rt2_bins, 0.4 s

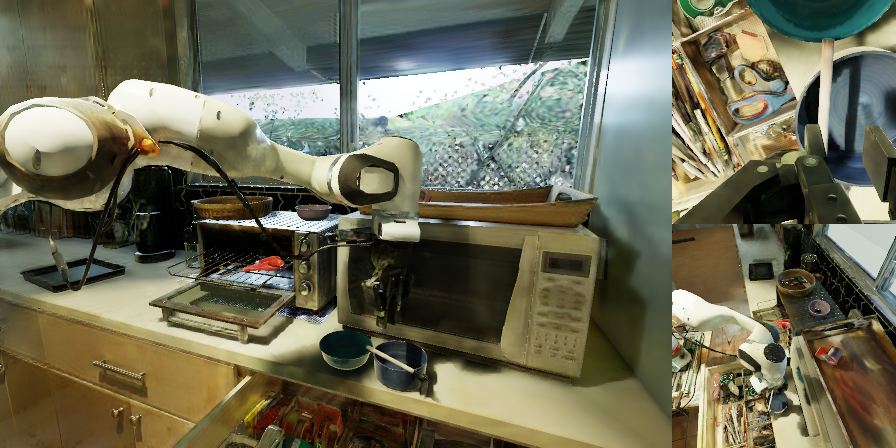R 610 -384 130, -8 3 -100, 95 -30 -9, 27. Camera 37 -594 433, 86 48 -18, 49 -87 0

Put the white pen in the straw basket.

0 123 120 103 126 124 127 177
